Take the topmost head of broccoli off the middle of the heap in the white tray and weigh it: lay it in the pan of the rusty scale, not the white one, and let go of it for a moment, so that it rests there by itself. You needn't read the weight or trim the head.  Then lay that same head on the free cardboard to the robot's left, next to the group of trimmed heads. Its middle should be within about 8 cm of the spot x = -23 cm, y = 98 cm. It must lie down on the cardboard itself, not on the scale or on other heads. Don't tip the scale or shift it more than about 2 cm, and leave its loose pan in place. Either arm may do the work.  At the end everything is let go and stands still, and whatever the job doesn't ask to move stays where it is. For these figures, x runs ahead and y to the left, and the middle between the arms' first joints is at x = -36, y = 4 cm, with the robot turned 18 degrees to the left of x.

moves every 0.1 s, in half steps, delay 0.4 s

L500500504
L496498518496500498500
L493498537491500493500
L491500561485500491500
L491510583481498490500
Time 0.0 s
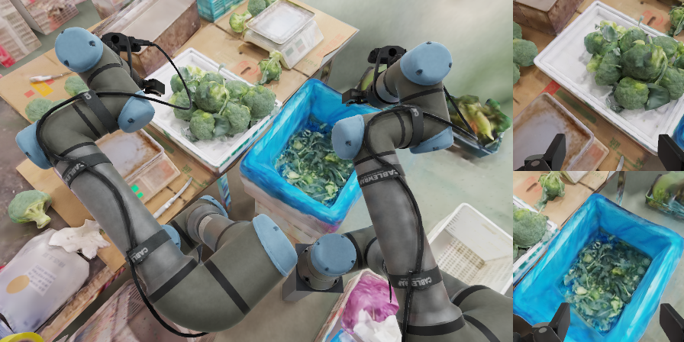C561 R578657391503587550600499496088 L422654398500585552600502496087

L497520606477498490500
L503534629475498490500
L517552646473498492500
L532574657470498495500
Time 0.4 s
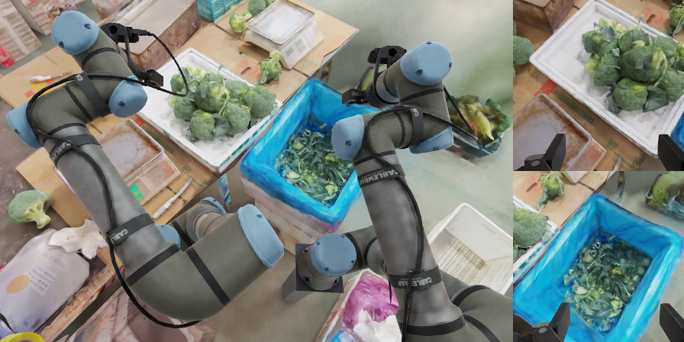C561 R578657391503587550600499496088 L421655407504589545600497497087

L552592665470498499500
L570610663470500501500
L587626656472500504500
L598636641473500506500
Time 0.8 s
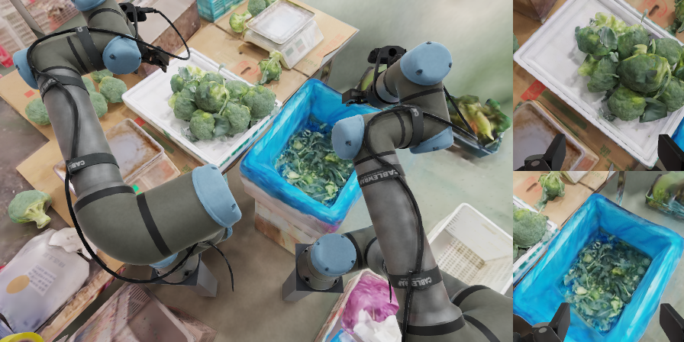C561 R578657391503587550600499496088 L423663432508595530600492499087

L604638622475500508500
L602632599479500510500
L592616576483500509500
L574592553489500507500
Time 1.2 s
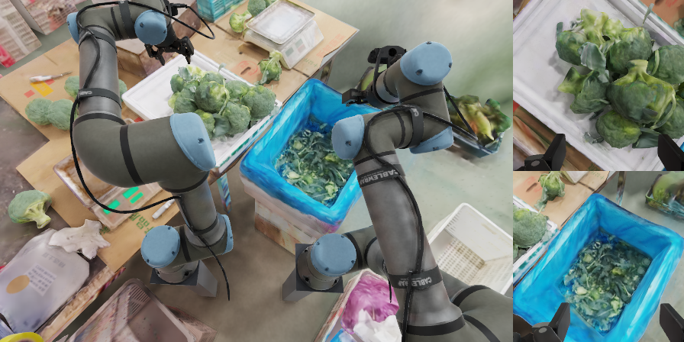C561 R578657391503587550600499496088 L437684460506599512600493501087

L547558532494500503500
L523528514
L506508505
hold
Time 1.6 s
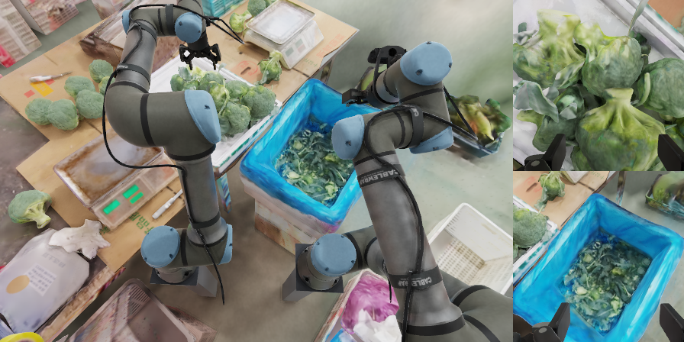C561 R578657391503587550600499496088 L454705475501600501600499501087

hold
hold
L500514498492500501500
L500526498486500501500
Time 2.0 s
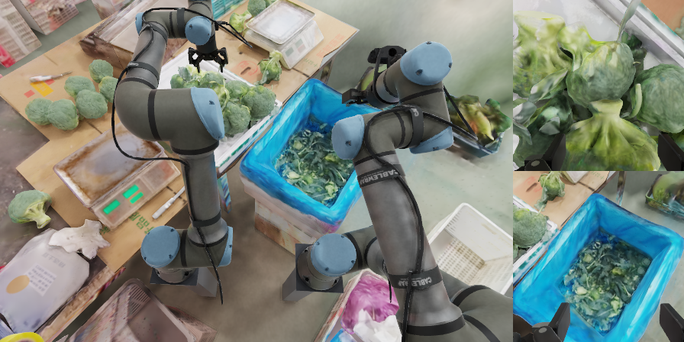C561 R578657391503587550600499496088 L456708477500600500600500501087

L500534498480500500500
L500534498480500500500
L500522498486500501500
L500522498486500501500
L500524498484500499500
L500534498478500500500
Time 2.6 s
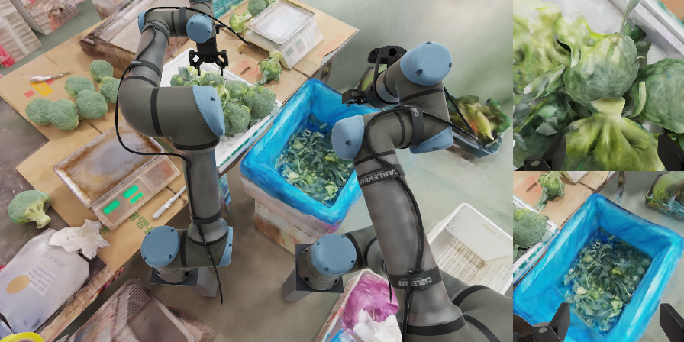C561 R578657391503587550600499496088 L456713476500599490600500501087

L500534498478500500500
L500522498486500501500
L502522498486500499500
L500526496484500499500
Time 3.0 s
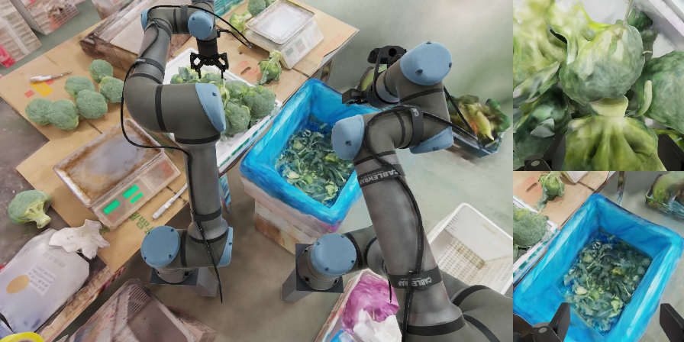C561 R578657391503587550600499496088 L456718476500598479600500501087

L500534498480500500500
L500534498480500500500
L500522498486498501500
L500524498490498499500
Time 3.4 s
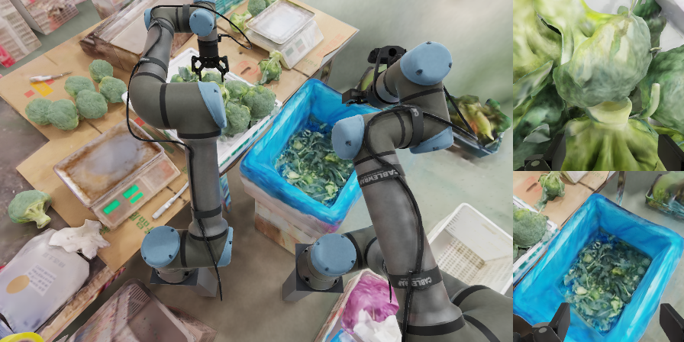C561 R578657391503587550600499496088 L456722475500595469600500501087

L500526498492500499500
L500528500492500499500
L498522500
L498518498
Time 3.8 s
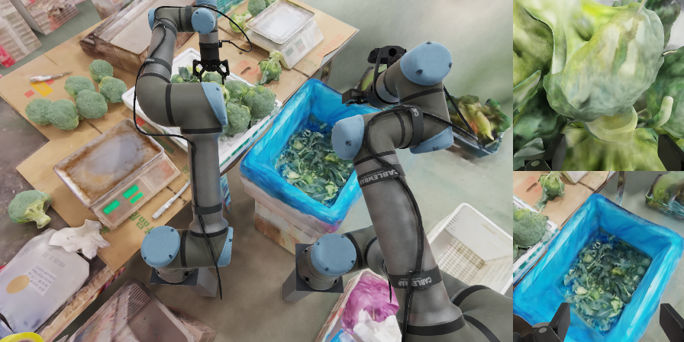C561 R578657391503587550600499496088 L456727475500592460600500502087

L500516500
L500512500
L500506502
L498504500
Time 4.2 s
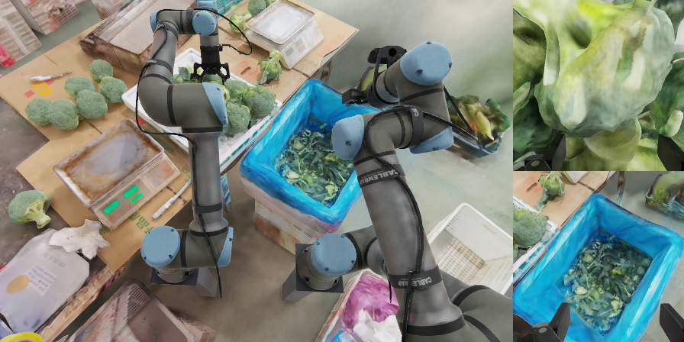C561 R578657391503587550600499496088 L456731474501590457600500502087

L500500500500500500460
L500500500500500500460
L500500500500500500460
L502500502502500498460
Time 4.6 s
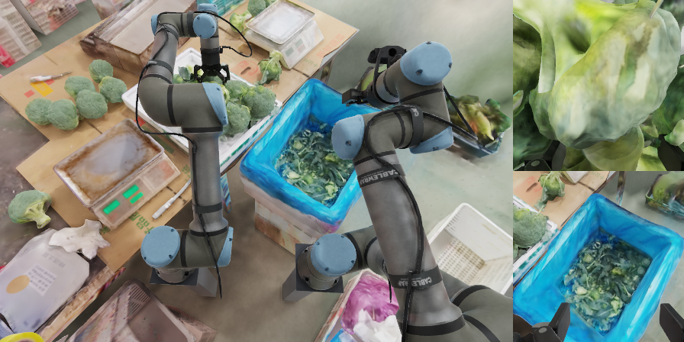C561 R578657391503587550600499496088 L456733474501590457600500502087

L498500498500500498460
L498500500500500498460
L498500498500500500460
hold
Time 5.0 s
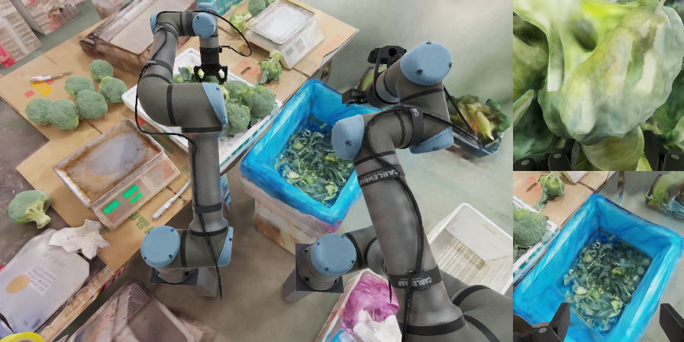C561 R578657391503587550600499496088 L455732474500590457600501502064

hold
hold
hold
L498486500516500499490
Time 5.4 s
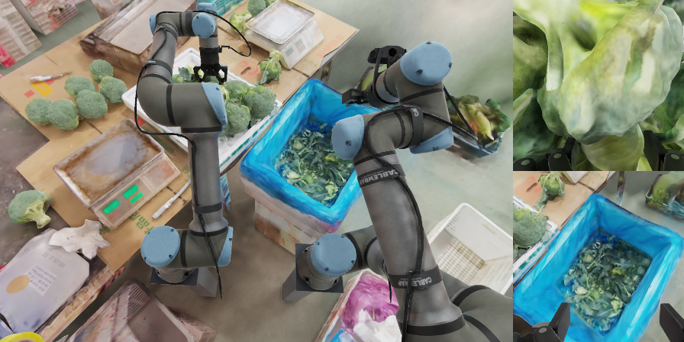C561 R578657391503587550600499496088 L455732474500591458600500502064

L498472500532500501490
L500456498544500500490
L500452496544500502490
L501452492544500500490
L499452490544500500490
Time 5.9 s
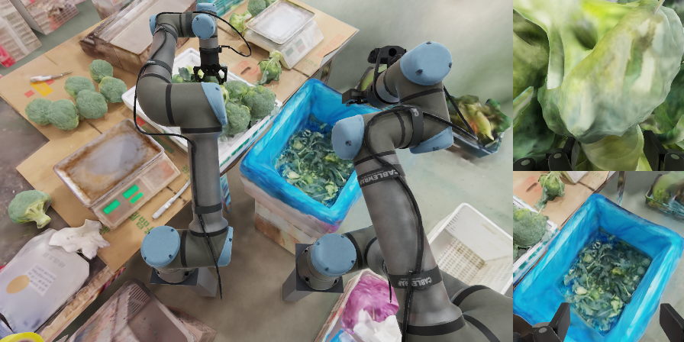C561 R578657391503587550600499496088 L455731474500594465600500502064

L499450488544500500490
L499448488544500502490
L499446486544500502490
L499446486544500502490
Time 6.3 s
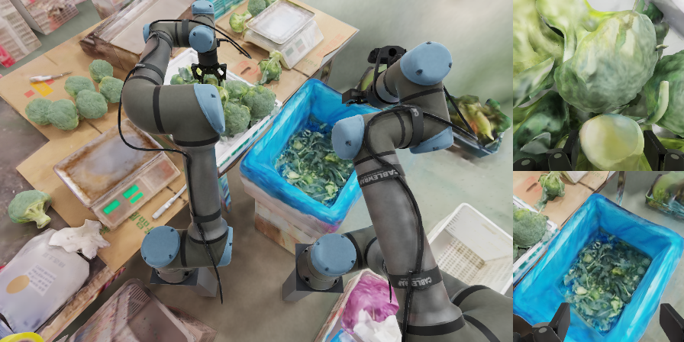C561 R578657391503587550600499496088 L455723473500600492600500502064

L499444484544498500490
L497444484544496500490
L496442482544492500490
L494442479542490500490
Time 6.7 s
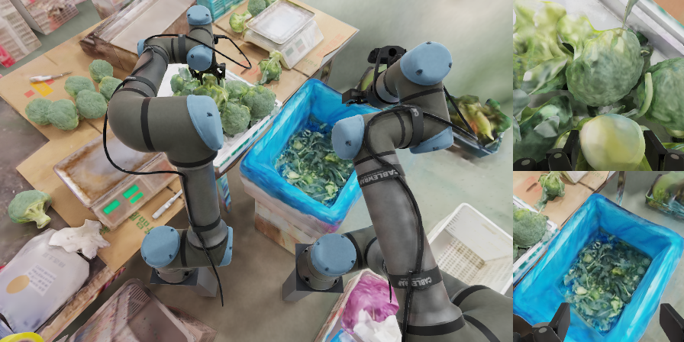C561 R578657391503587550600499496088 L455714470499598519600501502063

L494440477542486498490
L492440475541484496490
L492442473541480494490
L490442473539480493490
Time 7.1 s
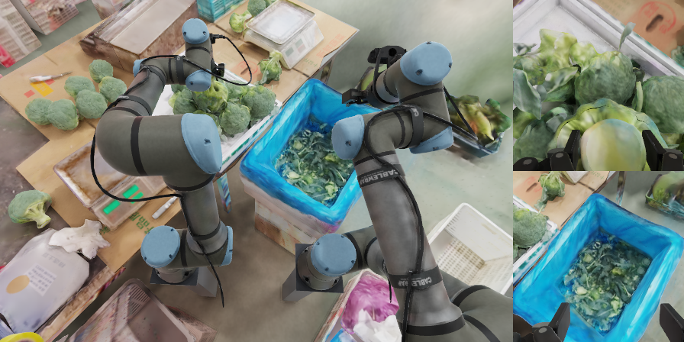C561 R578657391503587550600499496088 L455705467497590544600500506062

L491442471537476495490
L491440469535476495490
L493440467533472495490
L491440467533472493490
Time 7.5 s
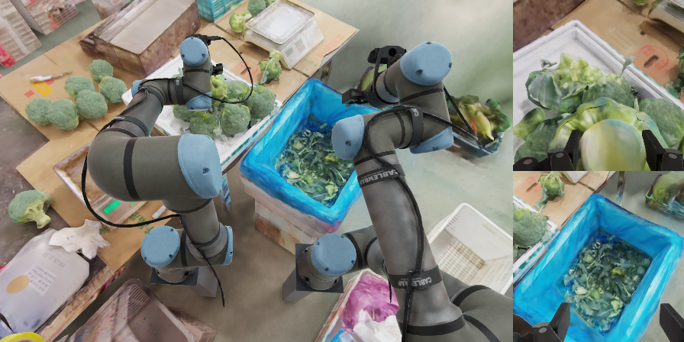C561 R578657391503587550600499496088 L454695462494576565598494516062

L493436465531468495490
L491434461529466495490
L496426455524464496490
L494422451522462498490
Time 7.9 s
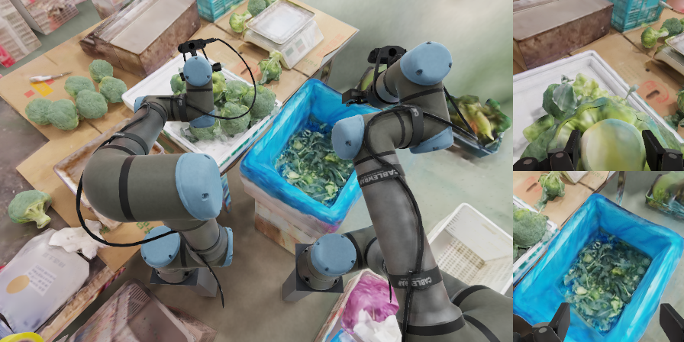C561 R578657391503587550600499496088 L452685457484562577594486530062

L499444468514476499490
L499472486508490501490
L500494500
L498496500
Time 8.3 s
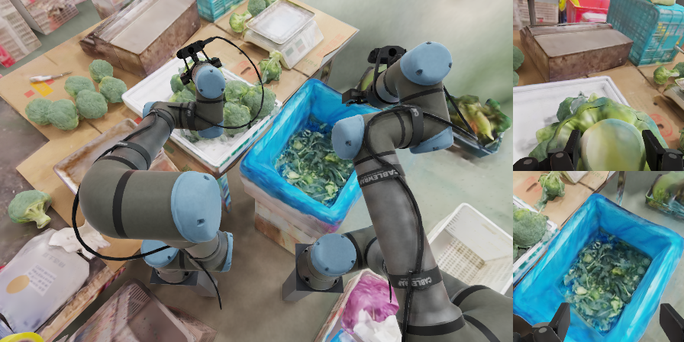C561 R578657391503587550600499496088 L451674449468550580585478548062

L498496500
L500496500
hold
hold
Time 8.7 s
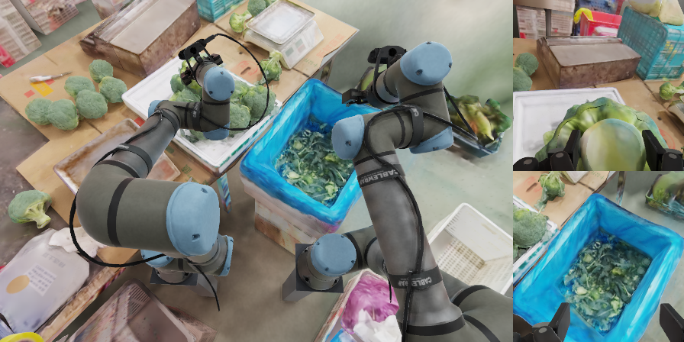C561 R578657391503587550600499496088 L451671447464547581583477551062

hold
L490500499500498498490
L464508497496494498490
L424520491494490495490
L385534482491486493490
L352544469489480489490
L331552455487476487490
L317560436487472483490
L313564417488470481490
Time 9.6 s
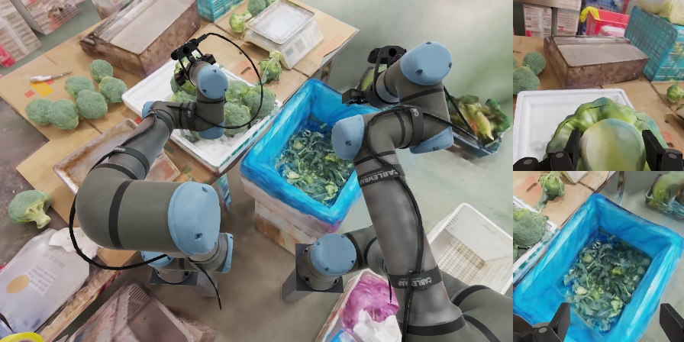C561 R578657391503587550600499496088 L440673446461550578580476555062

L316568399490468477490
L329570386492468475490
L344570378496466476490
L363566373500466474490
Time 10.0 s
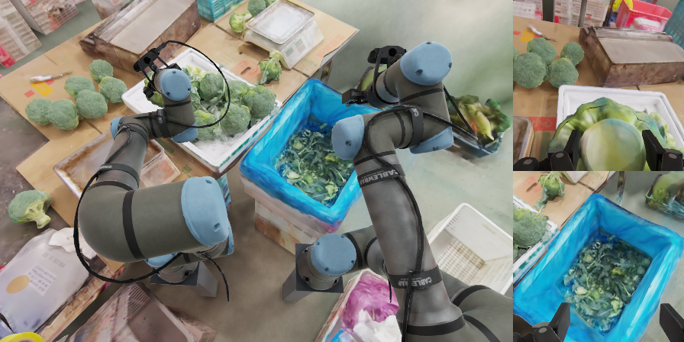C561 R578657391503587550600499496088 L408682435455560567567473569062

L381562375502466476490
L402556379506468476490
L421552391506472478490
L440544404508474481490
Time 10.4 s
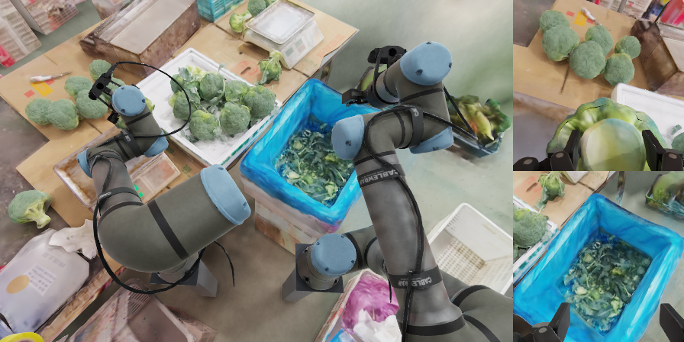C561 R578657391503587550600499496088 L379694414452568555546467582062

L455536424507480485490
L469526443507484489490
L481518464505490492490
L493510485502496496490
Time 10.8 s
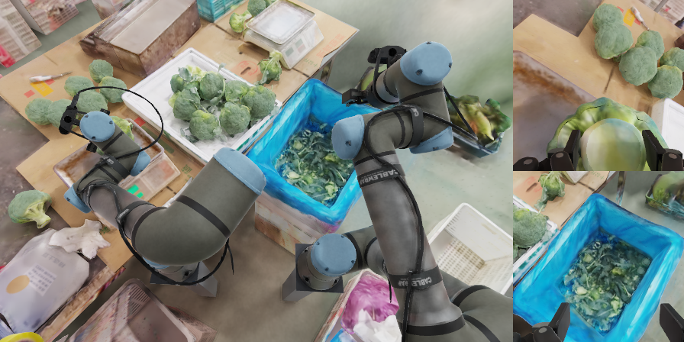C561 R578657391503587550600499496088 L363703394452573549525458587062

L500506496
L502504500
hold
L502504500
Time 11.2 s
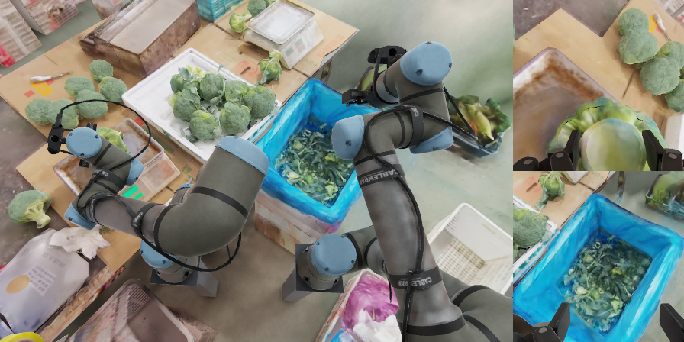C561 R578657391503587550600499496088 L358706386452574547516454588062

L502504500
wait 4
L500502500
L500504500
L500506500
L500504500
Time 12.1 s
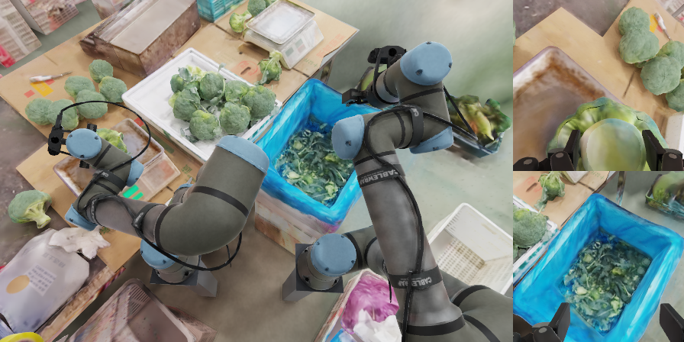C561 R578657391503587550600499496088 L359707386452574548517454587062

L500504500
hold
L498504500
L498504500
L498504500
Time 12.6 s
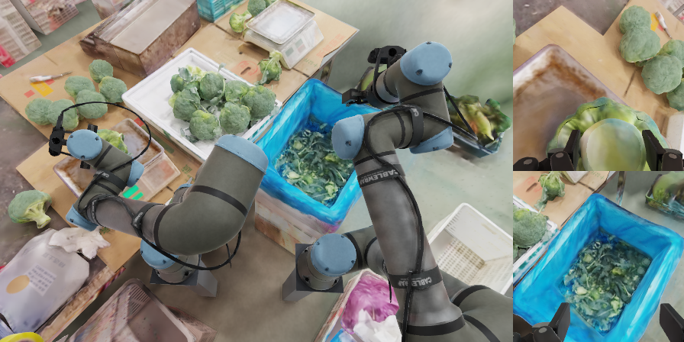C561 R578657391503587550600499496088 L359708386452574548516454587062

L498504500
hold
L500504500
L500504500
